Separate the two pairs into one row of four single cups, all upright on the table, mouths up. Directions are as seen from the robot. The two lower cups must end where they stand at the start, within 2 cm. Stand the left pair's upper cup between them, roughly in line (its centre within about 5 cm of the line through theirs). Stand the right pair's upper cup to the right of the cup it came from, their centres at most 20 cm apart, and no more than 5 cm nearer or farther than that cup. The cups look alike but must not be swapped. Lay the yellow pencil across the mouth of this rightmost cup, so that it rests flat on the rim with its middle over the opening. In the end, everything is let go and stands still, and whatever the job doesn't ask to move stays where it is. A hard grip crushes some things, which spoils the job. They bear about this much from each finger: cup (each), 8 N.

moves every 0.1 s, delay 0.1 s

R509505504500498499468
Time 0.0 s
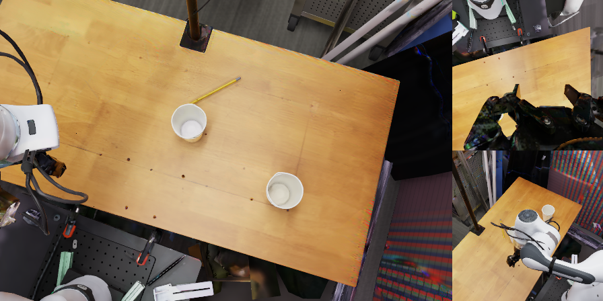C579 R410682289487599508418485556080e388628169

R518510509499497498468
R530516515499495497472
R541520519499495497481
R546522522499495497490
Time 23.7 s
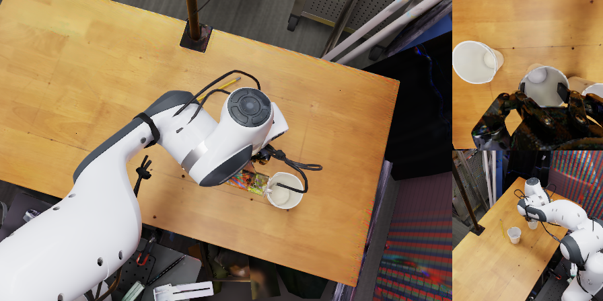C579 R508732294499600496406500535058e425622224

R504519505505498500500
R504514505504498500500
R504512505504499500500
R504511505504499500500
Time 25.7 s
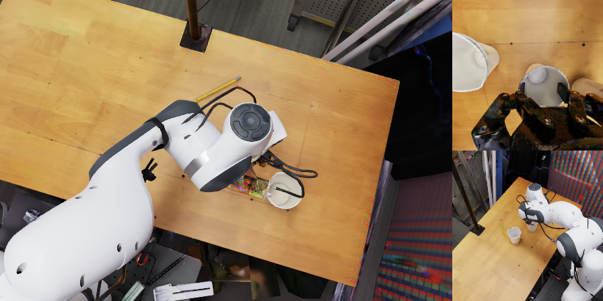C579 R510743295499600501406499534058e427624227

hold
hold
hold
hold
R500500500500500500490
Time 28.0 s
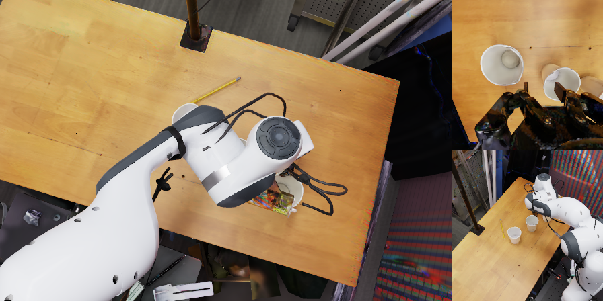C579 R522730286501600503406500535048e427623223

R532500480497499502500
R528500484498499503500
R525500486498499503500
R519499490498500503500
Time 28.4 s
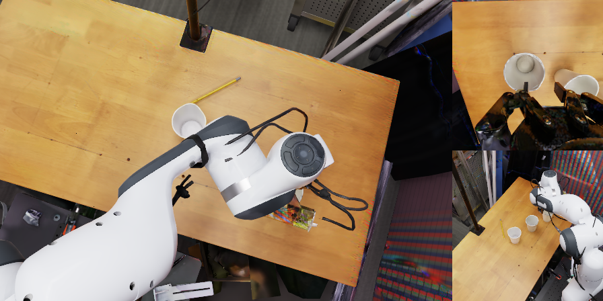C579 R531731279502600502406501534048e431624224

R516499491498500503500
R513498493498500503500
R511498494498499503500
R511498494498499503500
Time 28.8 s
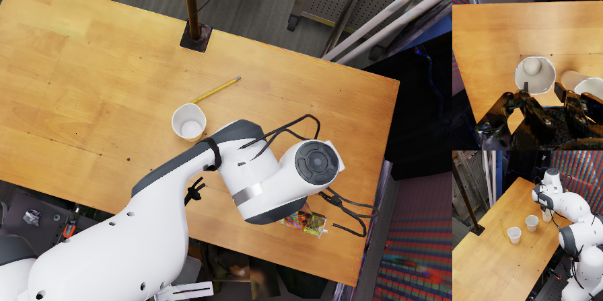C579 R536731276502600502406501534048e433626225

R510498494498499503500
R510498494498500503500
R509498493
R508498494
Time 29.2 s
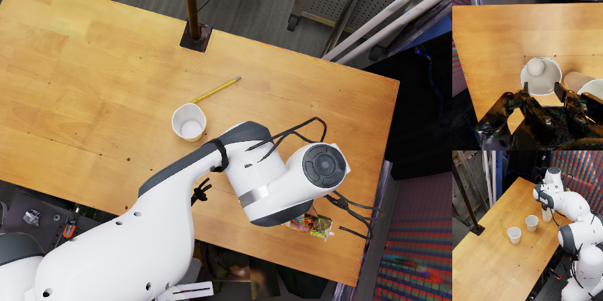C579 R538731274501600501406501534048e435626225

R505497496
R503497498
R502497499
R501497499
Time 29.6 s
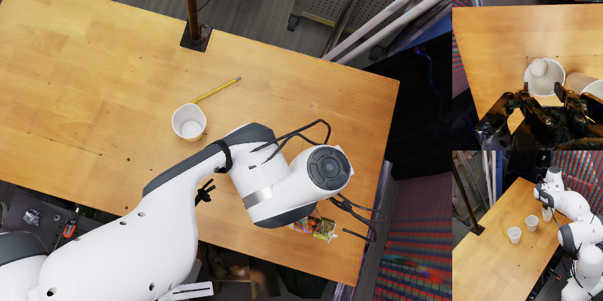C579 R540731273501600501406501534048e436627226

R501498499
R501498499
hold
hold
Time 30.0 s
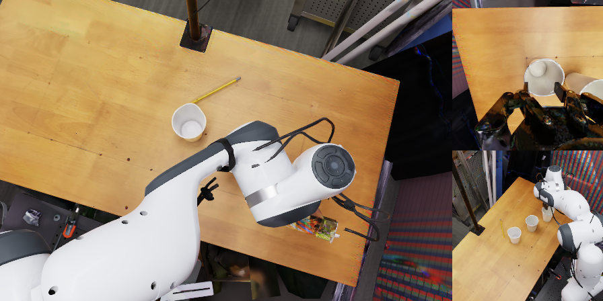C579 R540731273499600500406499534048e436627226

hold
hold
hold
hold
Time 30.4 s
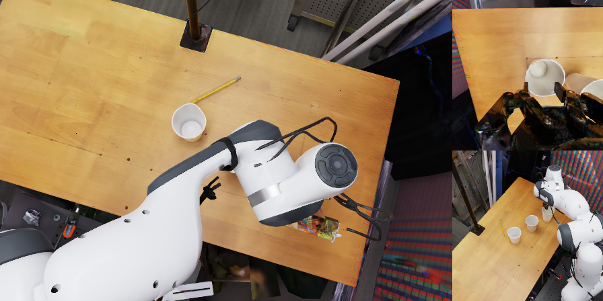C579 R540731273499600500406499534048e437628227

R494505499
R491509499
R488512498
R490514497
R493514498
R496513499501500497500
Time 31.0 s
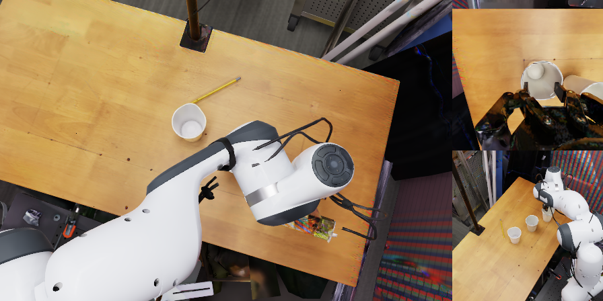C579 R538733273497600499406497534048e437628227

R498513500502500497500
R499511500502500497500
R499511500502500497500
R500511500502500497500
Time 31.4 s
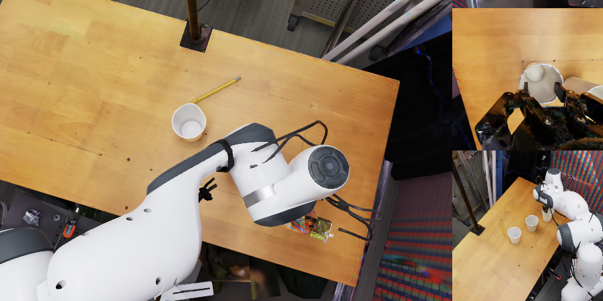C579 R537736273497600499406497534048e437628227

R500509500501500497500
R500507500501500497500
R501505501501500497500
R501504501502500497500
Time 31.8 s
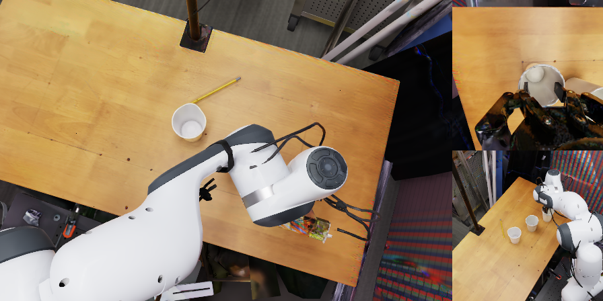C579 R537738272497600499406497534048e437628227

R501503501502500497500
R501503500502500497500
R499503500
R498501499
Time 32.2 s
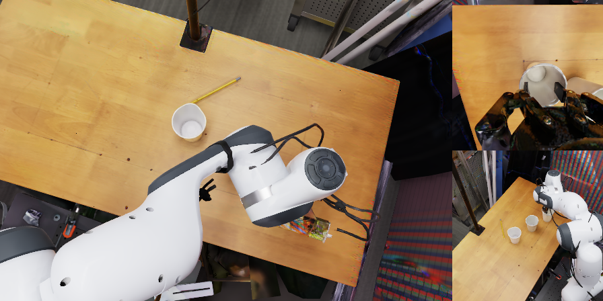C579 R537738273499600500406499534048e437628227

R497499500
R497497500
R498496500
R498496499
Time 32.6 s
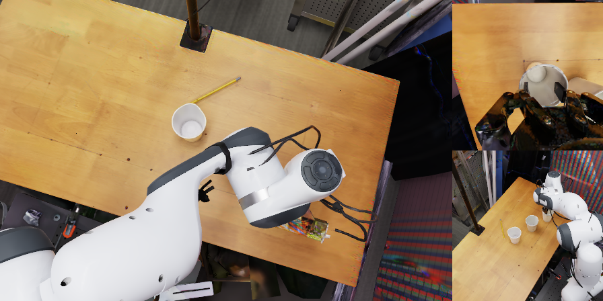C579 R537739273500600500406499533048e437628227

R499498499
hold
hold
hold
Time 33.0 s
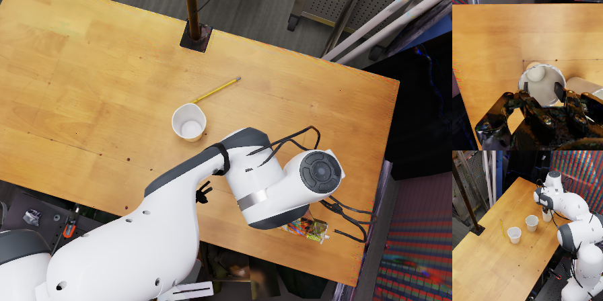C579 R537738273500600501406499533048e436627226

hold
hold
R501503500499500500511
R501504500499500500511
R501507501499500500508
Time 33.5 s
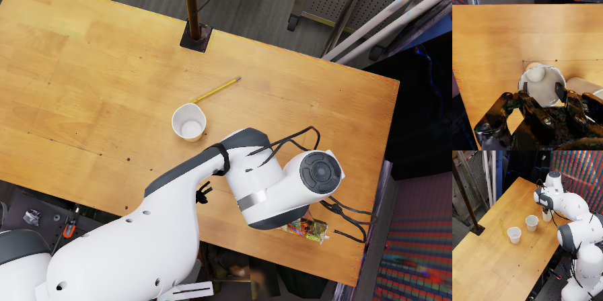C579 R537738272500600501406499533054e436627226

R501510501
R502512501
R503513501
R503512502
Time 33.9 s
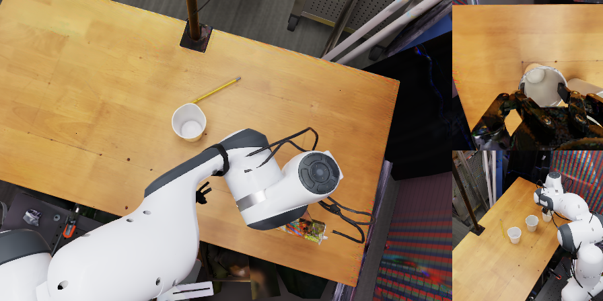C579 R536740272499600501406499533059e436627226

R503513502
R503512502
R502512502
R502511502
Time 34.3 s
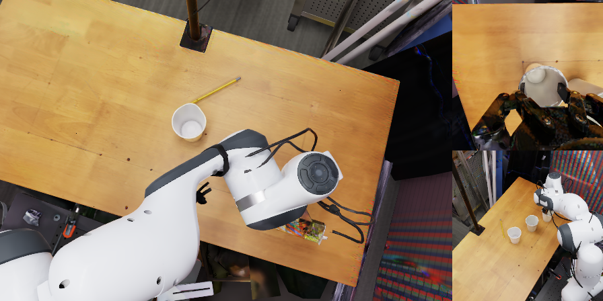C579 R536740272500600501406500533059e436627227

R502511501
R502510501
R502510501
R501510501
R501509501
R500508501
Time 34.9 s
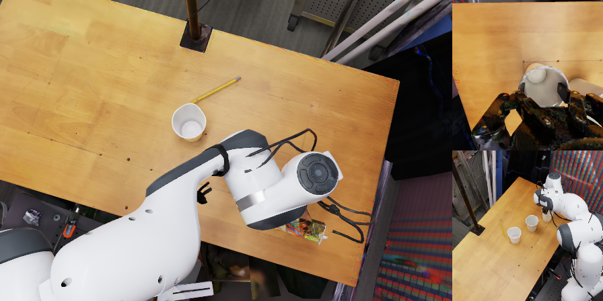C579 R537741272500600501406500534058e437627227

R500508501
R500508501
R500508501
R500508501
R500508501
R500508501
R500508501
R500508501
R500508501
R500500501
R500493501
R500479501
R500465501
R499446501
R499430499
R498423497
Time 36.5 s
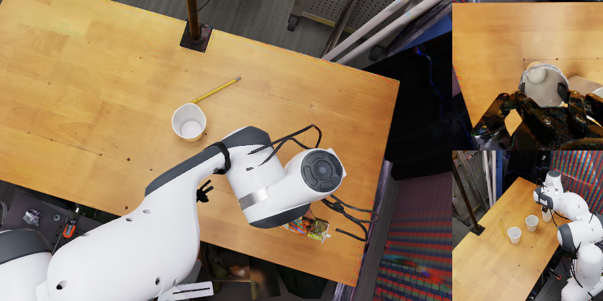C579 R537736274500600502406499533058e436627226

R497423495
R498438492497501500500
R498452491497502500500
R499469490496502500500
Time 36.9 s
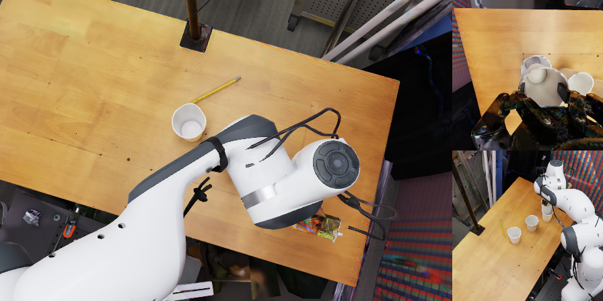C579 R537718275500600504405498532058e432624222

R499480490496503500500
R500486490495503500500
R500487490495503500500
R500487490496503500500
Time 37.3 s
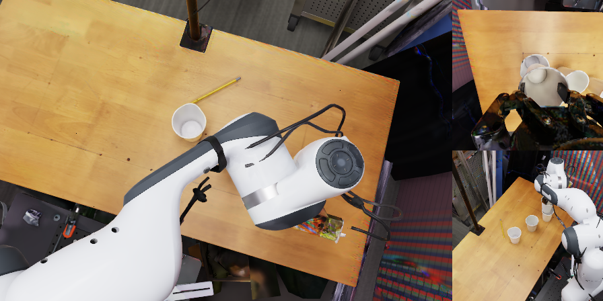C579 R537715275499600504405498531058e431624222

R500487491496503500500
R500488492497502500500
R500490494
R499494497
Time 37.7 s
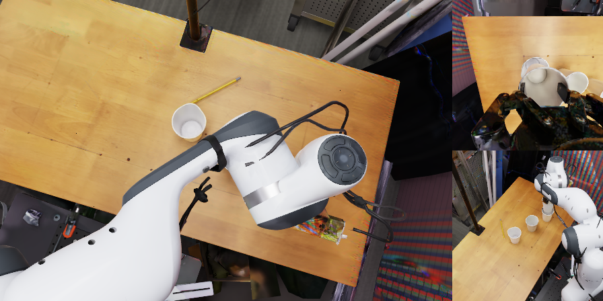C579 R537713273499600501406499533058e431624221

R499498499
hold
R499501501
R499502501
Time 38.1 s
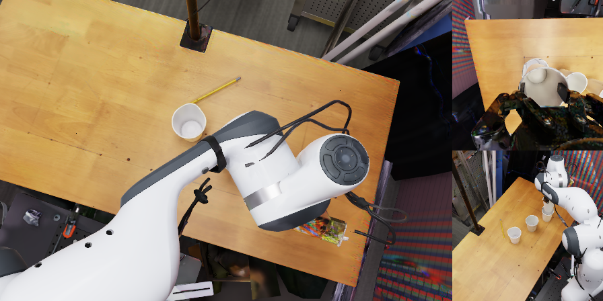C579 R537711273499600501406499534058e431624221

hold
hold
hold
hold
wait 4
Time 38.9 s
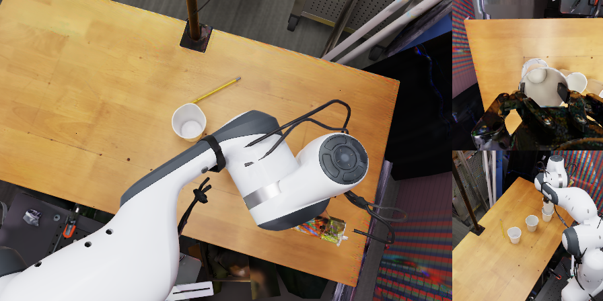C579 R537711273499600500406499534058e431624221

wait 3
R510500494
R520500487
R532500480
R541500476
R547500475
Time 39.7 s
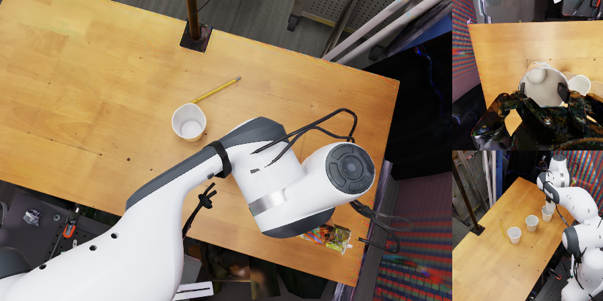C579 R540711268500600500406500535058e432624221

R537500485
R536506487
R535512488
R536515487501498502500
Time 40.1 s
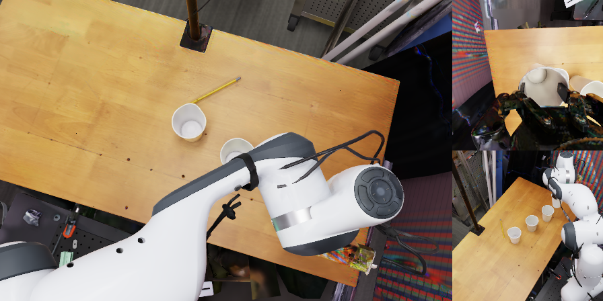C579 R550712260501600499406501535058e437627222

R531526489501498502500
R525536494502498502500
R518536500502498501500
R515539504503499500500
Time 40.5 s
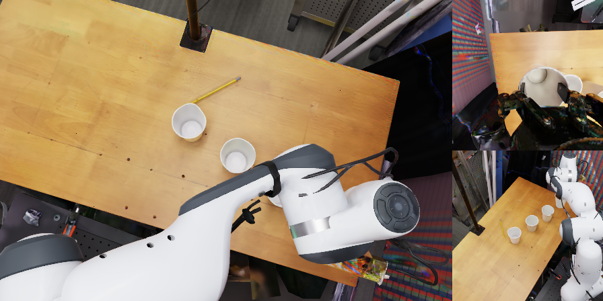C579 R556720254499600498406500535058e443630225

R512539506503499500500
R509532505504499500500
R507529504504498499500
R506525504504498499500
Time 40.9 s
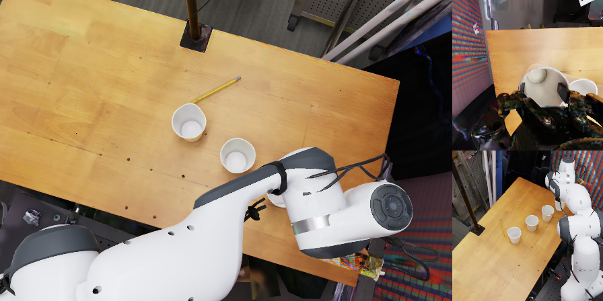C579 R559730254498600497406500535058e447633227

R504522504504498499500
R504517505504499500500
R504515505504499500500
R504514506504499499500
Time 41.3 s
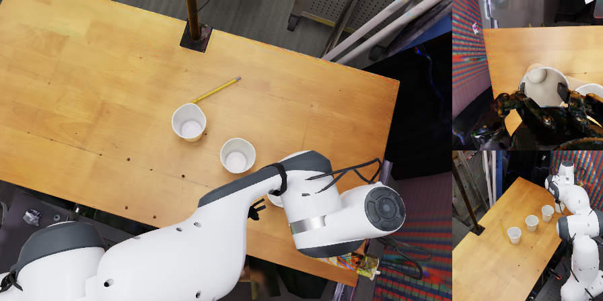C579 R559736254498600497406500535058e448634228

R504514506504499499500
R504514506504499499500
R503511506504499500500
R504511506504499500500
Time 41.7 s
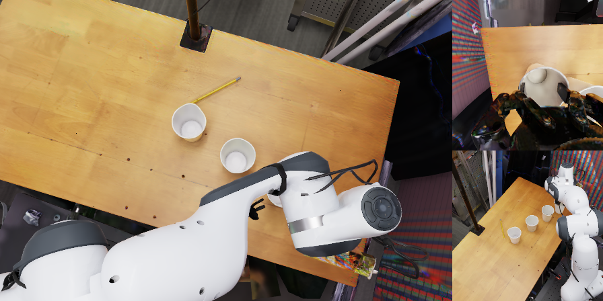C579 R559739254499600497406500535058e449635229

R504512506504499499500
R504510506504499499500
R504508506504498499500
R504506506504499500500
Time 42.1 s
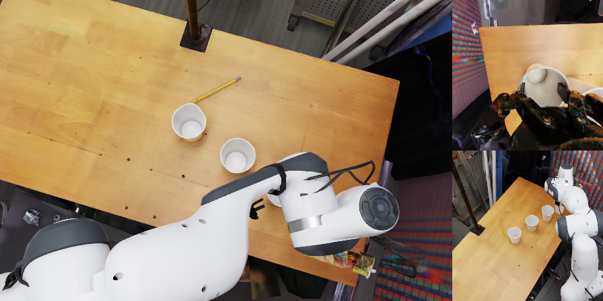C579 R559741254499600496406500535058e450636229

R504504506505499500500
R504504506505499500500
R504504505504499500500
R504503503503499499500
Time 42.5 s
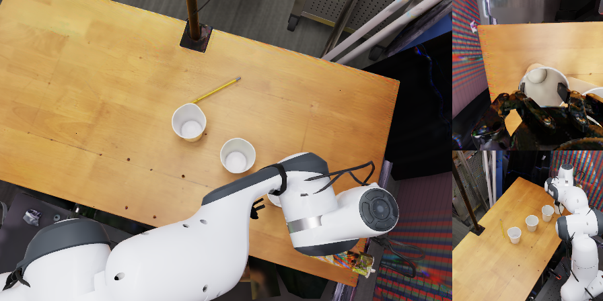C579 R559741255499600498406499535058e450636229

R503502502
R501501502
hold
hold
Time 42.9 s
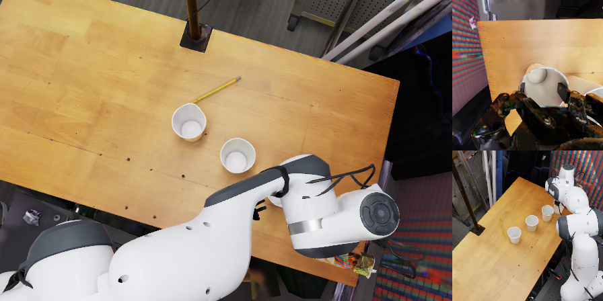C579 R560742255500600500406499534058e451636229

hold
hold
hold
R499499500500500500489
R499499500500500500489
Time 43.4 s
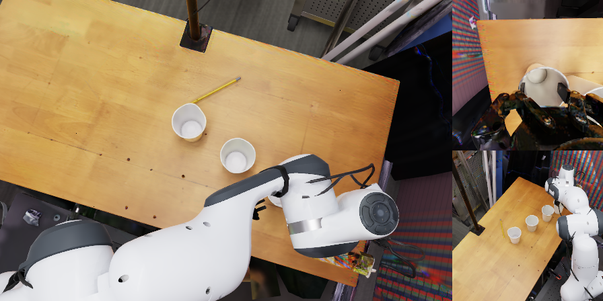C579 R560742255500600500406500534057e451636229

R499499500500500500492
hold
hold
R500500500
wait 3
R500489500500500500486
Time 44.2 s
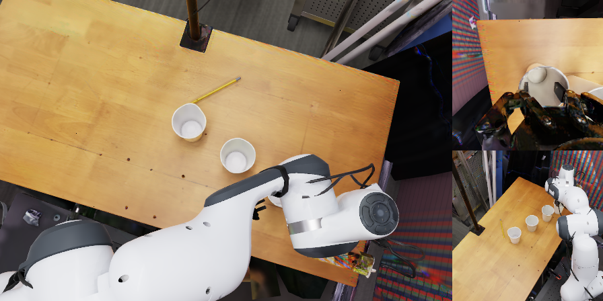C579 R560742255500600500406500534047e450636228

R500477500500500500486
R492470510500502500490
R483467520500504501500
R476470525499506502500
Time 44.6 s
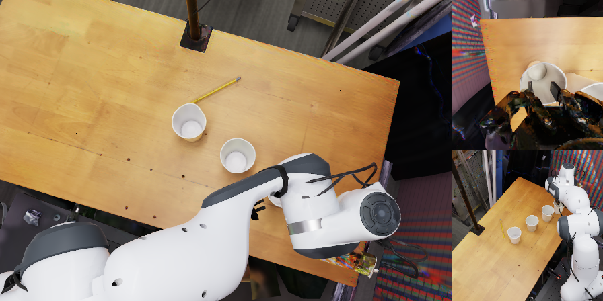C579 R560738257501600502406501534033e449635228

R470479531498508502500
R467488532497509502500
R464495531496510502500
R471498520496509502500
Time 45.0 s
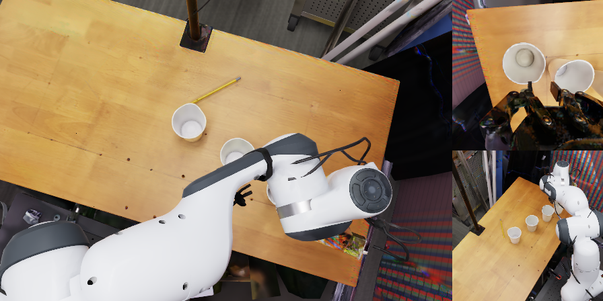C579 R554732269501600504408500539034e445632229

R471498520496509502500
R472498521496509501500
R469497526496510501500
R475497520496508500500
